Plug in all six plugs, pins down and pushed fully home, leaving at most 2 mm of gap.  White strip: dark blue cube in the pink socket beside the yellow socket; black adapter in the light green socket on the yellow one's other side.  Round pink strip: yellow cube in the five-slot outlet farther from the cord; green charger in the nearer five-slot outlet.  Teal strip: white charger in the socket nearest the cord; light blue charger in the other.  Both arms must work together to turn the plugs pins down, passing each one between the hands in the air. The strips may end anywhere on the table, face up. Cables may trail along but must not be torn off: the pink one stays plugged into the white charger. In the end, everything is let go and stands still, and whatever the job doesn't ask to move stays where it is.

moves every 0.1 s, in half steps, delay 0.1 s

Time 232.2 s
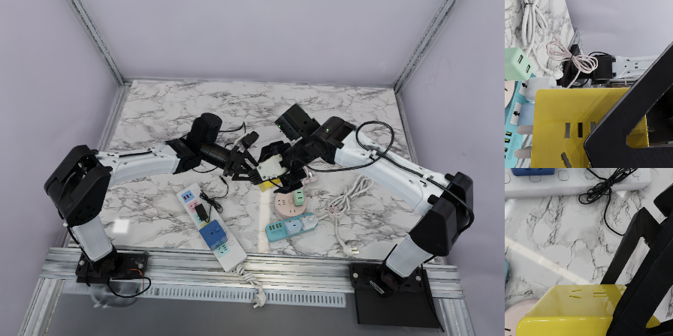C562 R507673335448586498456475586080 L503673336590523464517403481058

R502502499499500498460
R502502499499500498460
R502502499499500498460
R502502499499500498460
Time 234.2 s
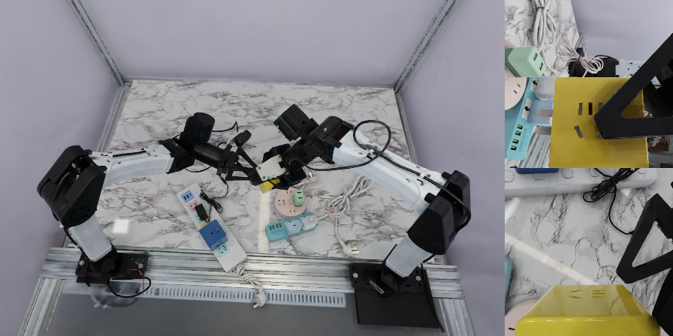C562 R507674334450586497456478587059 L497674339592524468519403483081

R557514535482532489490 L429470522503488497500
R575522542475540485490 L442478515502492499500
R582530540472544482490 L453484503
R562530524475532485490 L469490491
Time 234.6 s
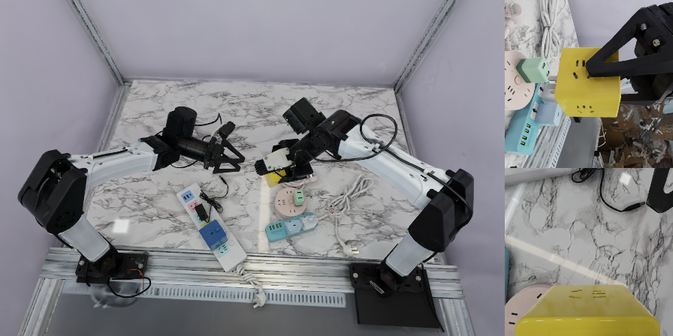C562 R514675340452588499468484593059 L489670344594524476520404482081

R549542512477526485490 L479494486
R538552506479520486490 L483494487497504497500
R536560506479518486490 L482490489
R536568504479518486490 L484490489
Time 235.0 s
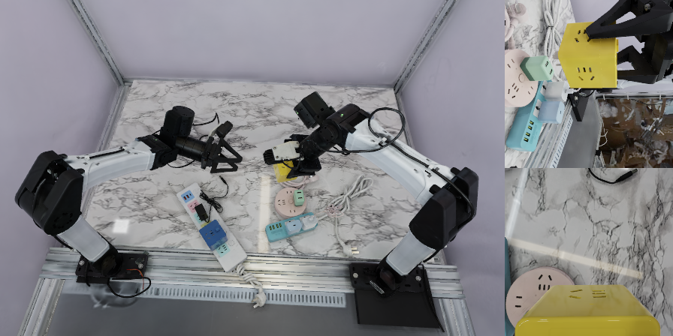C562 R520675343454589499479490597059 L487670344594525476521404482081

R537572502479516486490 L484488489
R528564497483512487490 L488488492
R519558497486508490490 L493488494
R513558497488504490490 L499494498
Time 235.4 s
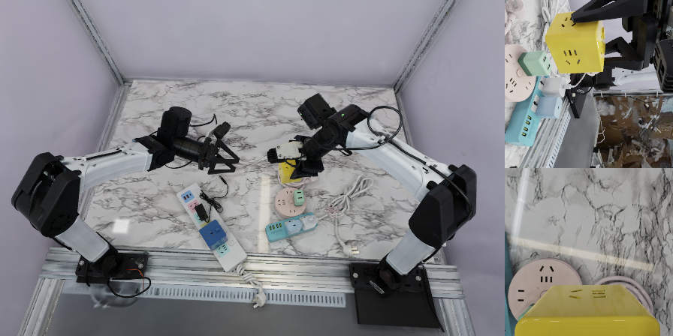C562 R523679344456590498485495599059 L486669343594523475519403482081

R514560496488504490490
R514562496490504491490
R514562496490504491490
R514556496490502491490
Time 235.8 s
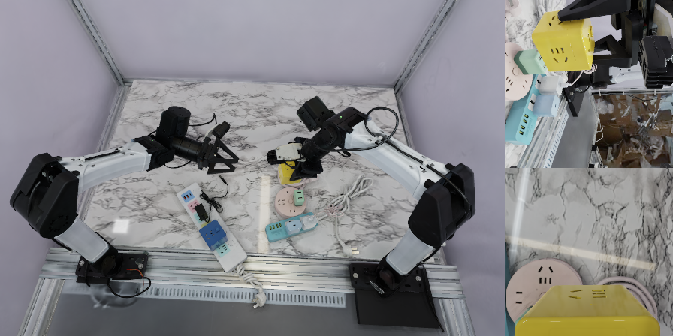C562 R523682344457590497486496599059 L485669342594522475518403482081

R513546497492502492490
R513544497492502492490
R514544496490502491490
R514544494490502491490
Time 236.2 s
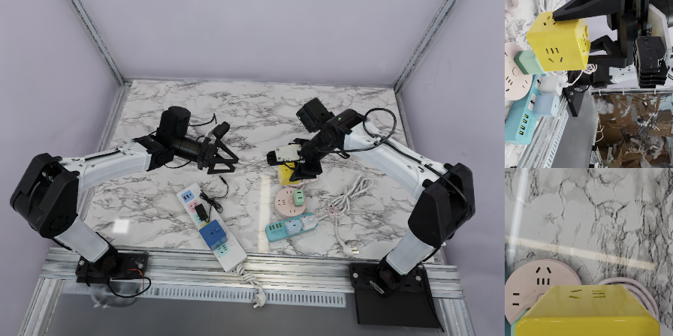C562 R523683345456590498486495599059 L485669342594522475518403482081

R514544494490502491490
R514540494490502491490
R511524497493502494490
R506508502
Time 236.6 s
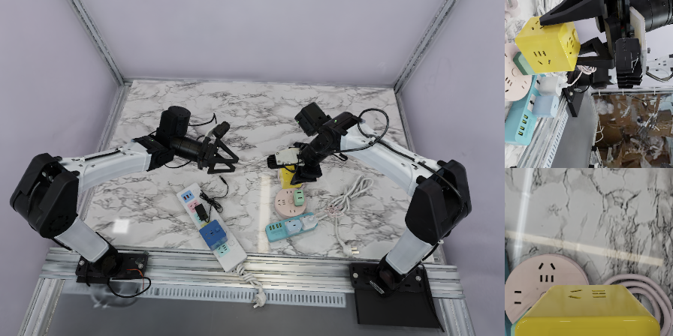C562 R525688344460591494486500599059 L485669342594522475518403482081

R502498501
hold
R499496498
R499496498
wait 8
R489498478499502502490
R479500457
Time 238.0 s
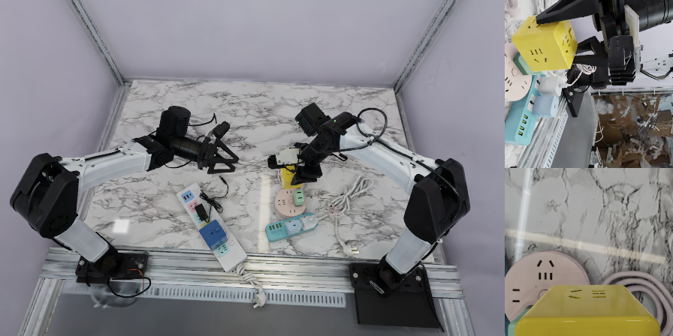C562 R525689344460592494487501599059 L485669342594522475518403482081

R471506440501504502490
R466502436503504505490
R470494460507504506490
R474500480509506507490
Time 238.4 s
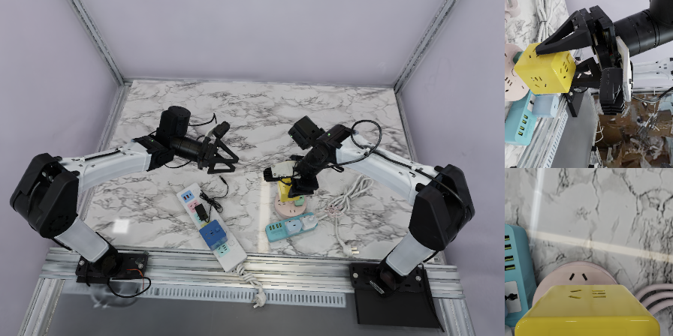C562 R522692334462592491487505599059 L485669342594522475518403482081

R481508493509506507490
R484516491507504506490
R484512491507502506490
R484500498509500507490
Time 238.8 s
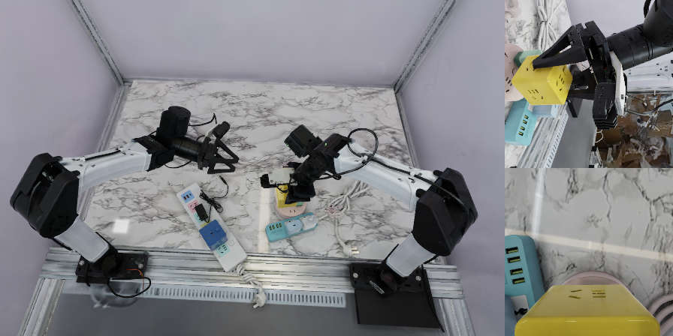C562 R521694331462592491489505599059 L485669342594522475518403482081

R487498503510500507490
R490500506510500507490
R492500506510500507490
R492502506509500507490
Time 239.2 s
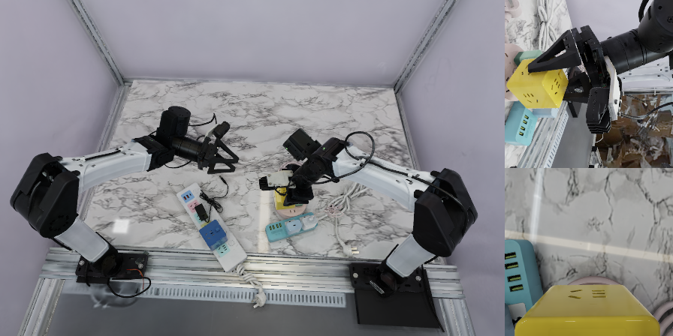C562 R520697330461592492489504599059 L486669342594522475518403482081

R490500506510500507490
R490500506509500507490
R491500504509500507490
R490494506509498507490
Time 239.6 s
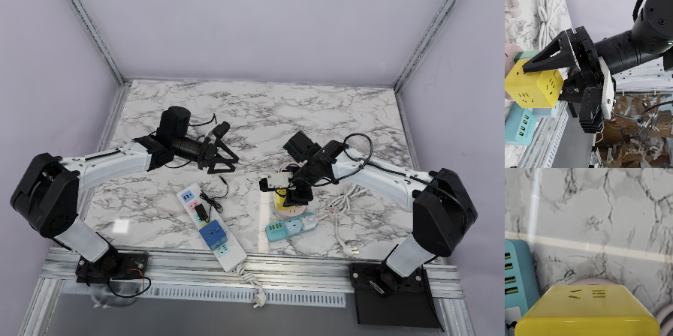C562 R520698330461592493490503599059 L486669342594522475518403482081

R490494506509498507490
R490494506507498506490
R491494504507498506490
R490492506507498506490
R490494506507498506490
R491494504507498506490
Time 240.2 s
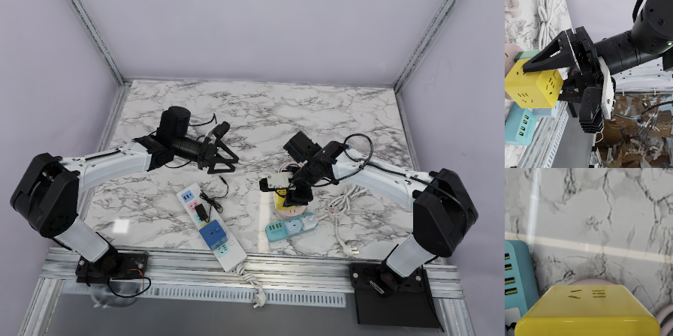C562 R520698330460591494490503599059 L486669342594522475518403482081

R493494504507498504490
R498494499
R500494500
hold
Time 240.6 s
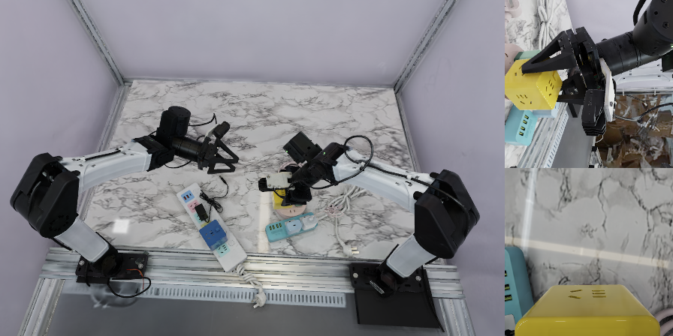C562 R518698331458591496489499599059 L486669342594522475518403482081

hold
R502502499
hold
hold
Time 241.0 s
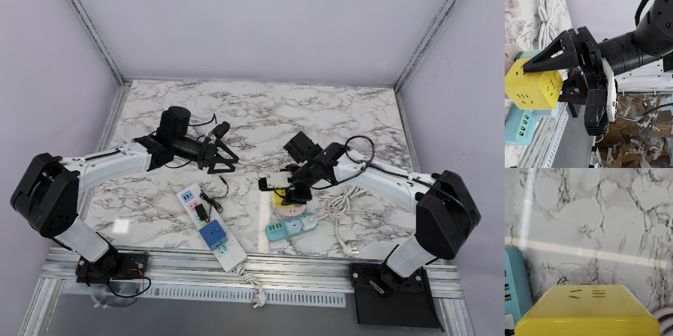C562 R518697331458591497489499599059 L486669342594522475518403482081

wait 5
R503508497496500499490
R503514497495500496490
R503518497495500496490
R503524497493500494490
R502526499493500494490
R503530497491500493490
R503532497491500493490
R503532497491500493490
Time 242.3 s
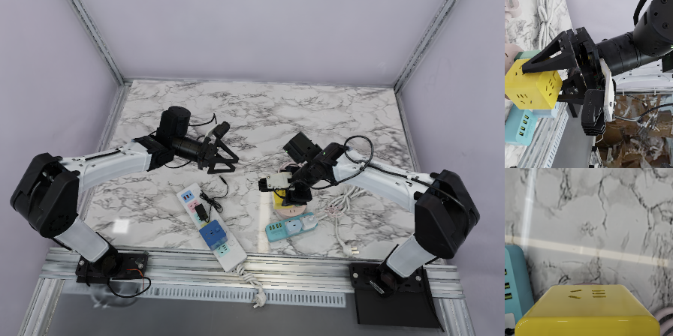C562 R519698331459591496489499599059 L486669342594522475518403482081

R503532497491500493490
R503534497491500493490
R508536494492500492490
R513538491492502492490
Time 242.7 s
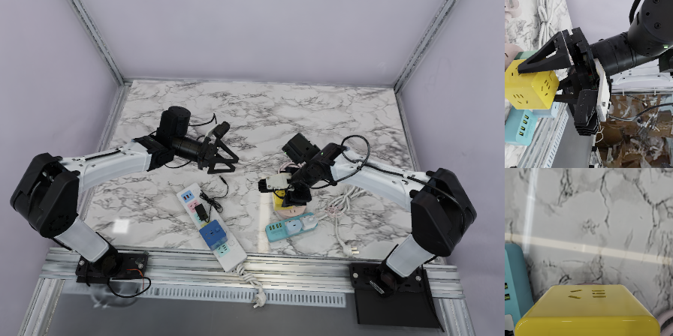C562 R519700331460591495489501599059 L486669342594522475518403482081

R519542491494502490490
R522542489494502490490
R522542488493502488490
R525542486492502485490
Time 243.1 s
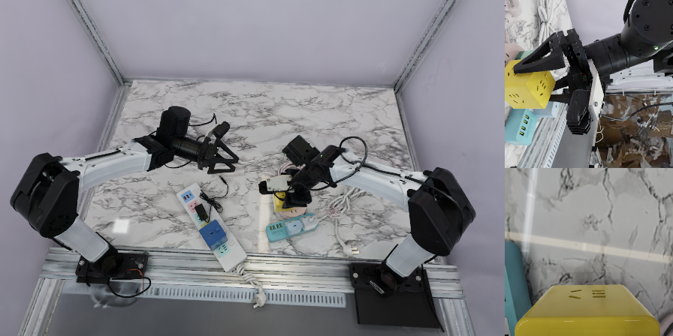C562 R519702330461592495489501599059 L486669342594522475518403482081

R529548485490502483490
R534554483489502480490
R535556481489502480490
R539562480488502478490
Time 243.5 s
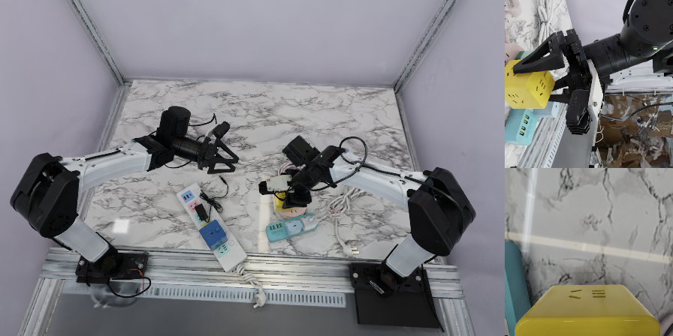C562 R519702330460592495489501599059 L486669342594522475518403482081

R542568476486502475490
R544570475484502475490
R500500500500500500490
R500500500
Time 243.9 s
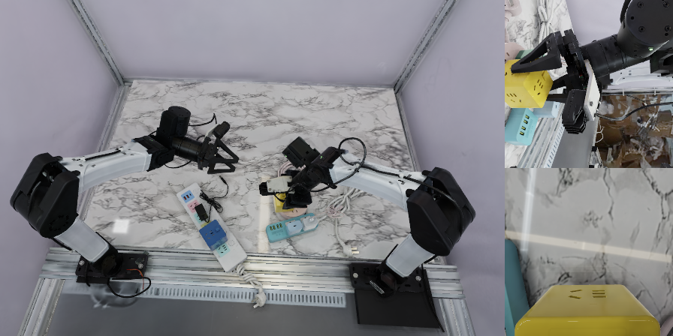C562 R520704330461592495489501599059 L486669342594522475518403482081

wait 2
R507508498499500496490
R512514495496500493490
R517520492494500490490
R522526489493502488490
R524528488494502486490
R529534485492502483490
R534538483491502481490
R537544479489502478490
R539548478488502478490
R544552475488502476490
R549556472487502473490
R549558472485502471490
R557562468484502468490
R562568465483502466490
R567572463481502464490
R572576460480504461490
R577582455479504457490
R582584452478504454490
R587590450476504452490
R594594447475504449490
R599596445473504447490
R599596445473504447490
R597596444473504447490
R597596444473504447490
R597596444473504447490
R597596444473504447490
R597596444473504447490
R599596445473504447490
R597596444473504447490
R597596444473504447490
R597596444473504447490
R597596444473504447490
R597596444473504447490
R597596444473504447490
R500500500500500500490
hold
R502502499
R507504498
R507504498499500496523
R507504498499500496523
R507504498499500496522
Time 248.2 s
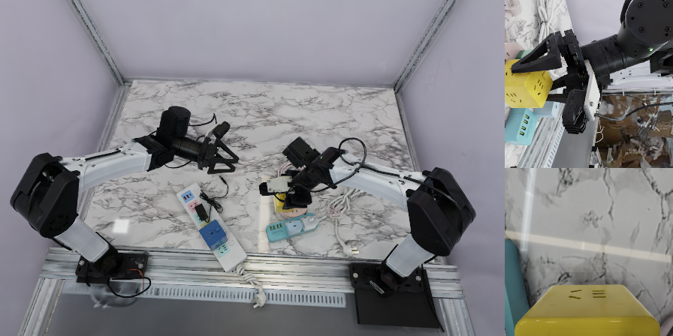C562 R520704330461592495489501599070 L486669342594522475518403482081

R504504499
hold
hold
hold
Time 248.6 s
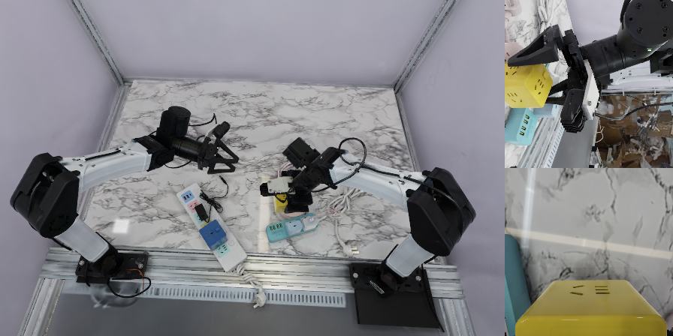C562 R521704330463593495490501599081 L486669342594522475518403482081

R502494501
R504488501501502502500
R509468505505502505500
R514450508508504508500
R523432508509506511500
R529424508511506511500
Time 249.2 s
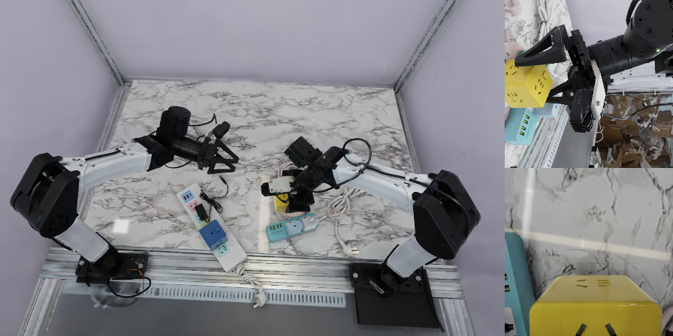C562 R521702330462592496489500599081 L486669342594522475518403482081

R535412508511506511500
R536404506509506511500
R524412505506504508500
R511424505505504505500
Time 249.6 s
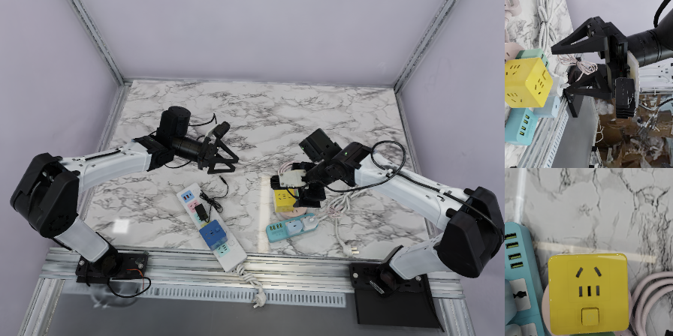C562 R526688330457590504492492599081 L486669342594522475518403482081

R503454503
R504480499
R504490501
R501488504
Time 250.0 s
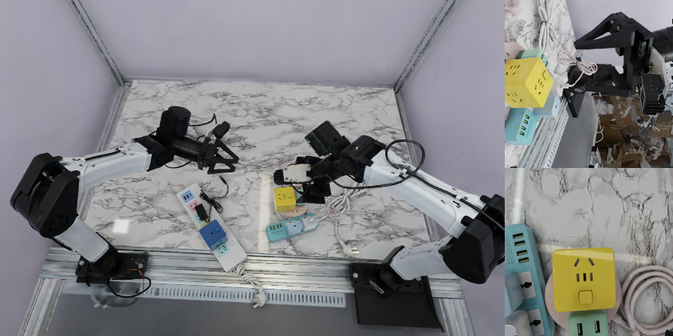C562 R527682330456590505493491599081 L486669342594522475518403482081

R498488508
R495486509
R495486509
R496488507
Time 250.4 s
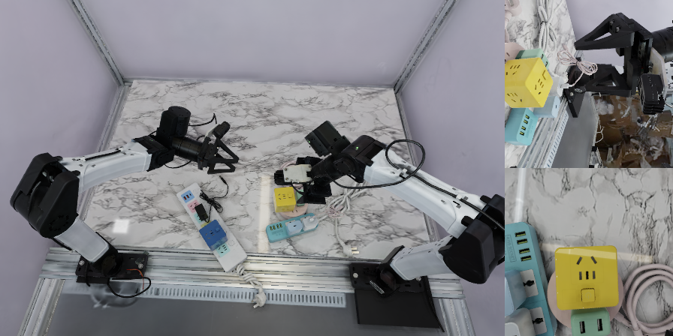C562 R528681330456590505493491599081 L486669342594522475518403482081

R498494506
R499498504
hold
hold
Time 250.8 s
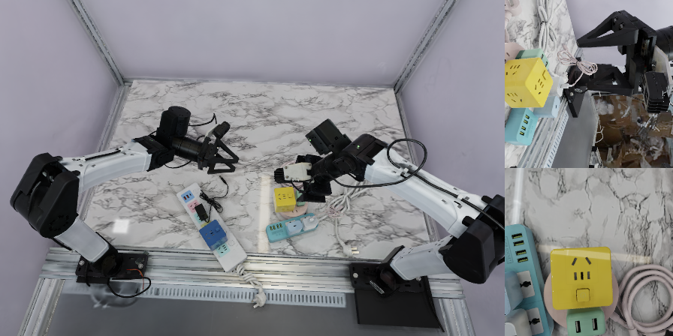C562 R527680331456590505493491599081 L486669342594522475518403482081

hold
hold
hold
hold
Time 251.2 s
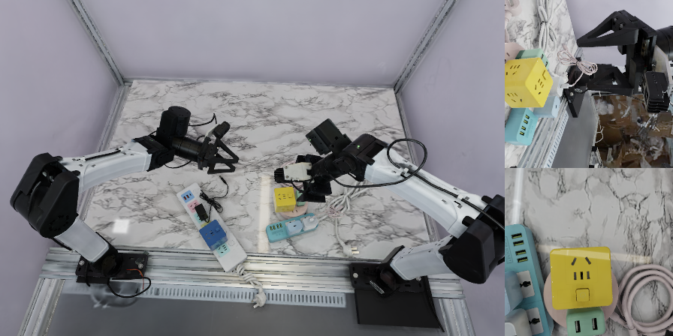C562 R527680331456590505493491599081 L486669342594522475518403482081

hold
hold
hold
hold
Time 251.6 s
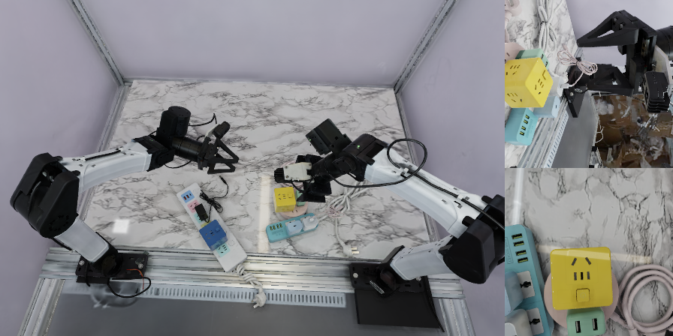C562 R527680331456590505494491599081 L486669342594522475518403482081

hold
hold
hold
hold
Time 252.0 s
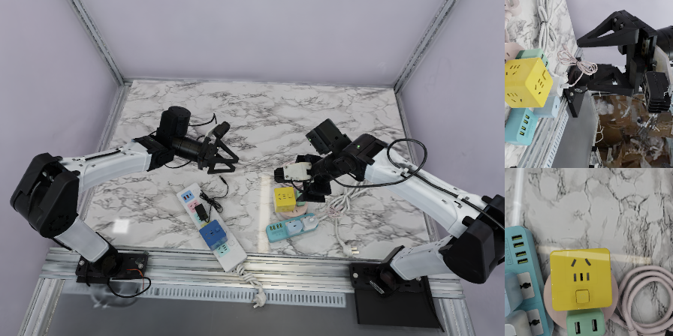C562 R527680331455589505494491599081 L486669342594522475518403482081

done
